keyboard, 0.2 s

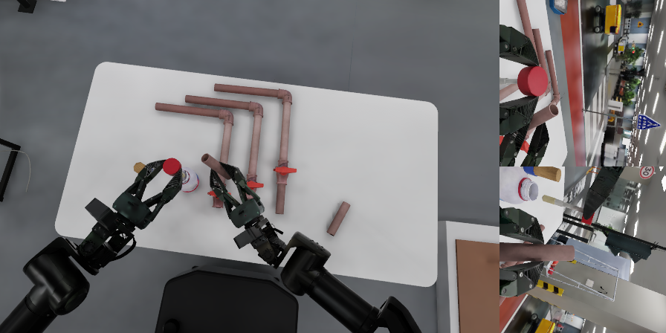R -83 786 162, -55 -3 83, 79 -33 52, 25. L -193 745 156, 55 25 80, 83 -11 -54, 42. Camera 964, 0 98 21, 100 0 0

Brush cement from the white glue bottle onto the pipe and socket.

R> x25 L> d3 r26 w8 k4 q1 l7 x42
